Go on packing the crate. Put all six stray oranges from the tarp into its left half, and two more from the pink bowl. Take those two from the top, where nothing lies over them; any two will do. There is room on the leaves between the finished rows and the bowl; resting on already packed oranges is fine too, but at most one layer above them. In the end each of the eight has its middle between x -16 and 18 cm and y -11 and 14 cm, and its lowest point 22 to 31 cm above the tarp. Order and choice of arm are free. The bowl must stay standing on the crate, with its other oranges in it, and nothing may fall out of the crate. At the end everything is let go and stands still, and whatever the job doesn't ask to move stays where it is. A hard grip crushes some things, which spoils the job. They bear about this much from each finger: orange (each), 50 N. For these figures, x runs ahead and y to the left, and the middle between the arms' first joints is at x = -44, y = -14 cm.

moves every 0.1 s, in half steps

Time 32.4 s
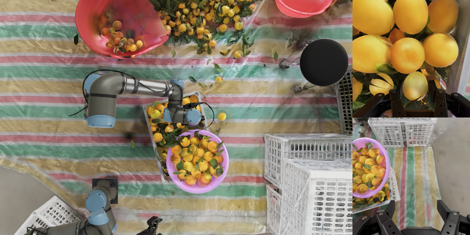C592 R488845097547588498499498400088 L530933224504599488597499525056

L498504500
hold
hold
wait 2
L500484502
L500468504
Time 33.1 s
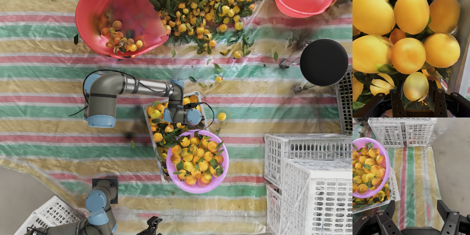C592 R488845097547588498499498400088 L530932224503599488597500525055

L503434514
L506412523500502498500
L534406557502518498518
L557418587504534498518
L585450617504550498517
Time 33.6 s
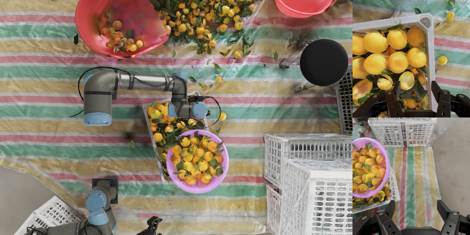C592 R488845097547588498499498400088 L537915236502599489599499511070

L590476626504558496500
L594518628504568496500
L590544626506572496500
L585576617506576498500
L582588611506578496500
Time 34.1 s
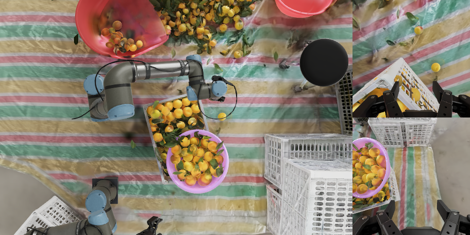C592 R488845097547588498499498400088 L558922264500600492590497457072

L576602604506580496500
L574608600506580496500
L569616594508576497500
L565620589506572496500
L556628579506562496500
